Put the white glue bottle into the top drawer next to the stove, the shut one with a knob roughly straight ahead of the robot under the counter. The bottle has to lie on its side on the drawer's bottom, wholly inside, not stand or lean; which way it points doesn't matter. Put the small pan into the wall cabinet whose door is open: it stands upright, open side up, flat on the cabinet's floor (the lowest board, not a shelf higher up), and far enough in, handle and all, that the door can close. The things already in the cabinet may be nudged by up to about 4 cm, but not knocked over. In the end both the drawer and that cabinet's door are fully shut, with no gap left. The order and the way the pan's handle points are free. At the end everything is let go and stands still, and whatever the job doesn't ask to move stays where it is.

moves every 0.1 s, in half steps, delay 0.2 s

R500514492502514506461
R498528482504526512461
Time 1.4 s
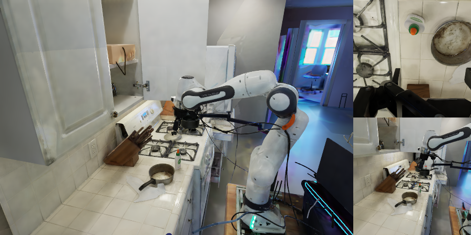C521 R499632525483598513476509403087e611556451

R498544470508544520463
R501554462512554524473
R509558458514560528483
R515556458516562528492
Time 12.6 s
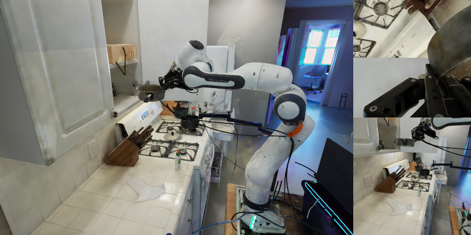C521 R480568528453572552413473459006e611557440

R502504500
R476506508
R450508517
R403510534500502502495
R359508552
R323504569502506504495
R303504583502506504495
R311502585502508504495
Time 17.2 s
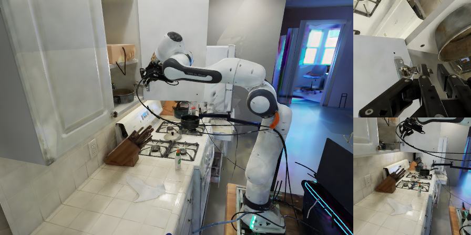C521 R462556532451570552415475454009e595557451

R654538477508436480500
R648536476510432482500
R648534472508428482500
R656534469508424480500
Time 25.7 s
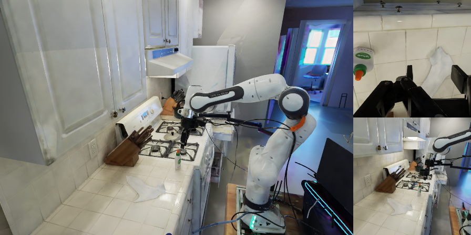C521 R514649501484596479475475406057e622558451

R594672498486496494500
R586678497488496500500
R578680491490496504500
R574680487490496508500
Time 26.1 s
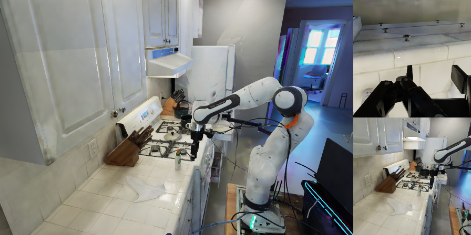C521 R529673503490595472473470408057e618558454

R556666481492500514500
R538652477494502518500
R518622476498502518500
R506600476502502518500
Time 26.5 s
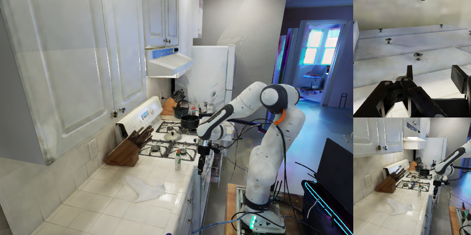C521 R537698503484594469474466410057e609557460

R498578478504502518500
R496566480504502518500
R496558482504502516500
R496554484506504516500
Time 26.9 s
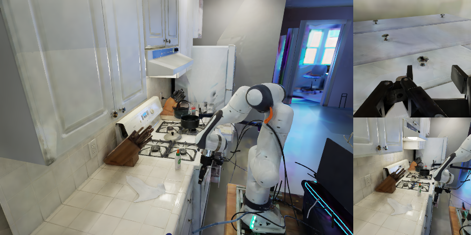C521 R536710500473592470474464410057e596557464

R494552486506504516500
R492550488508504518500
R486552490508504518500
R480552488508504520500
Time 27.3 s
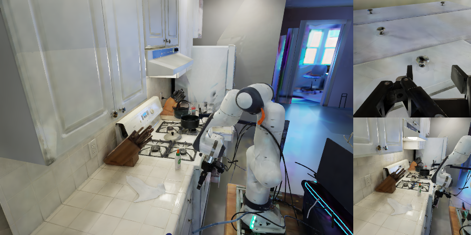C521 R534717498463589474474463411057e585559465

R478550488506502520500
R478550490506502520500
R486536496506502514500
R492524500504500510500
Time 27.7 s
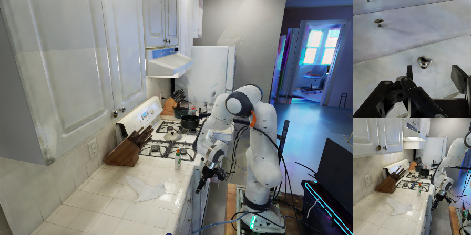C521 R531723495454586478474464410057e574562465

R494512504502500506500
R494502504502500506500
R494500502502500506500
R496498500502500508500
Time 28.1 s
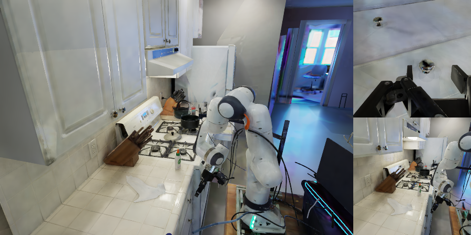C521 R531726495453586479475464410057e568564465

hold
hold
R504500498
R504500498
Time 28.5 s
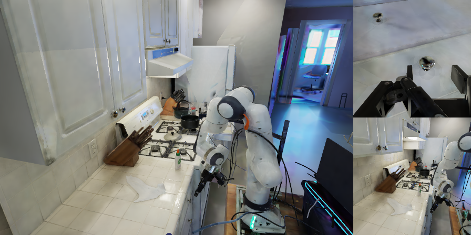C521 R530726496451585480476465410057e567565465

R504500496
R504500496
R502500496
hold
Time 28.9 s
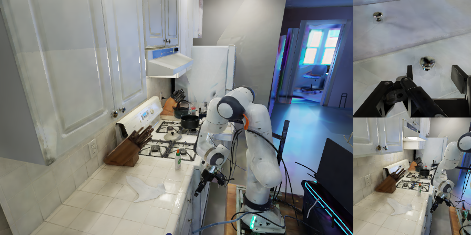C521 R530726496450585480476464410057e567565465

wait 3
R488516496
R478534494
R466554491
R458572491
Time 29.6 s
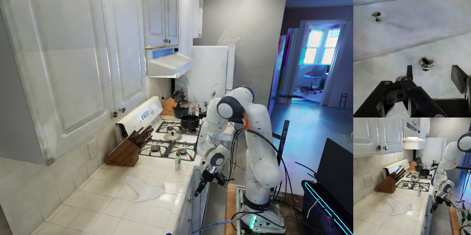C521 R529727495449583480476464410057e565566465

R456578495500496494500
R460578497500496492500
R472560500500496492500
R482540504502498494500
